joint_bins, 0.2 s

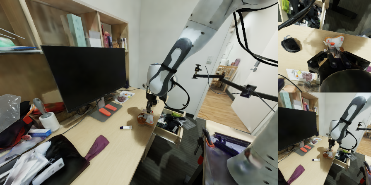R joints -16 22 3 -136 -6 162 -24, 504 -119 95, 5 -3 -100, -29 96 -4, 23. Camera 268 378 520, 49 -74 -45, -82 -57 4

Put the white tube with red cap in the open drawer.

120 127 128 125 129 131 121 1
